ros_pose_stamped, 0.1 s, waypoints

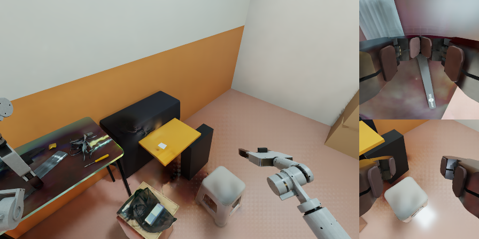R 734 -429 -26, 76 -1 -65, 0 -100 1, 101. L 496 680 7, 1 0 -100, -60 -80 0, 15. Base. Camera 57 1 779, 77 0 -64, 0 -100 0
right_pose: {position: {x: 0.7338, y: -0.4290, z: -0.0257}, orientation: {x: 0.907, y: 0.002, z: 0.420, w: 0.004}}
right_gripper: {position: 0.1010}
left_pose: {position: {x: 0.4964, y: 0.6805, z: 0.0075}, orientation: {x: 0.949, y: -0.316, z: 0.005, w: 0.000}}
left_gripper: {position: 0.0152}
base: {forward: 0.0000, left: 0.0000, turn_left: 0.000}

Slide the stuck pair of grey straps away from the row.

right_pose: {position: {x: 0.7337, y: -0.4293, z: -0.0258}, orientation: {x: 0.908, y: 0.002, z: 0.420, w: 0.004}}
left_pose: {position: {x: 0.4844, y: 0.6910, z: 0.0074}, orientation: {x: 0.946, y: -0.325, z: 0.005, w: 0.001}}
left_gripper: {position: 0.0149}
base: {forward: 0.0000, left: 0.0000, turn_left: -0.001}
